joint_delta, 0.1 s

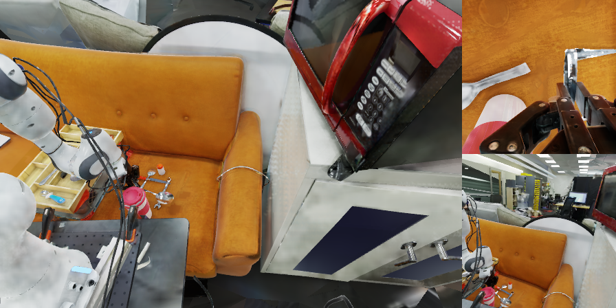R joints 25 74 -10 -111 47 176 84, 434 0 126, -7 -17 -98, 93 -36 -1, 14. Camera -125 -418 1092, 61 -2 -80, -3 -100 0

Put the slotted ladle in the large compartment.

R502500499500500499500486
